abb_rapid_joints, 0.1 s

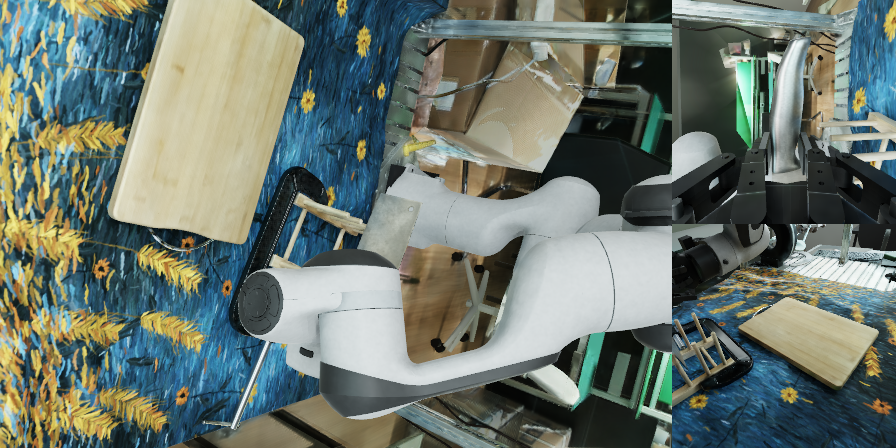R joints -15 37 26 -112 16 69 -113, 294 157 185, -97 19 -13, 14 1 -99, 24. Camera 1067 -76 634, -81 11 -58, -59 -20 78
MoveAbsJ [-15.0,37.5,26.3,-111.7,15.7,69.2,-113.3], vmax, fine, tool0;
g_MoveTo 24.1;

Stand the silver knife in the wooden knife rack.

MoveAbsJ [-13.4,45.2,25.0,-108.4,12.2,72.7,-113.9], vmax, fine, tool0;
g_MoveTo 0.0;
